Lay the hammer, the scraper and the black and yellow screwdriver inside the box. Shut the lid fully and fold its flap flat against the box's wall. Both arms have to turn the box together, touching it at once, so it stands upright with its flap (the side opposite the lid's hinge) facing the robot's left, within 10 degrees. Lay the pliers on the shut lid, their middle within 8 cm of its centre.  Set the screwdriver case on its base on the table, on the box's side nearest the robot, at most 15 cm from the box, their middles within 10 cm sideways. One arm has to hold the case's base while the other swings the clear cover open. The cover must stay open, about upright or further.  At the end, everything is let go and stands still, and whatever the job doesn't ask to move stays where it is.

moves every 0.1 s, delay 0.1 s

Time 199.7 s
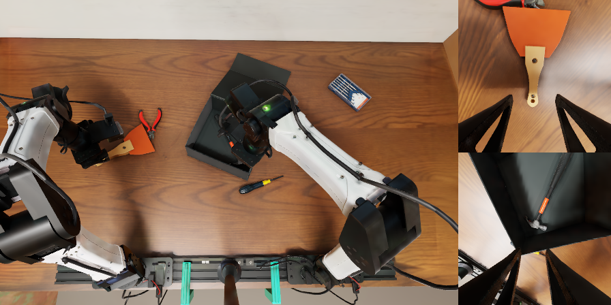C570 R518671310491600502557504582034 L415683316513599505550498413063

R508484480507455516500
R505485483507460515500
R506490481507461516500
R509494477508461516500
R508499479508460517506
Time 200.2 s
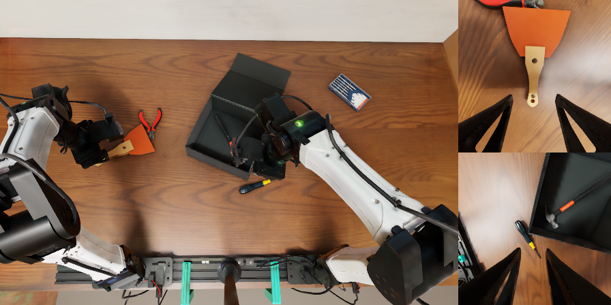C570 R524671301477597497508505600034 L415683316513599505550498413063

R505502483508460517506
R501505488507468515500
R499507490506475513500
R497511494505485510500
R497515497504492508500
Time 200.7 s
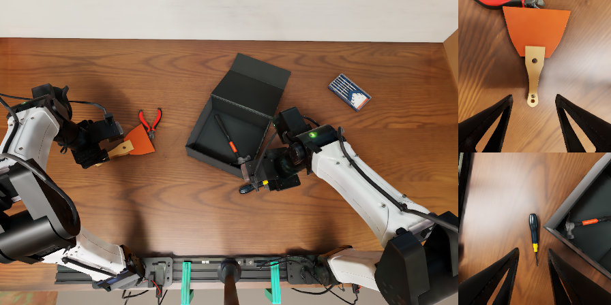C570 R528677296469594490470500596040 L415683316513599505550498413063

R497512498502496506500
R498508498499499505500
R498501499499500505500
R497497500500501505500
R497494501500501505500
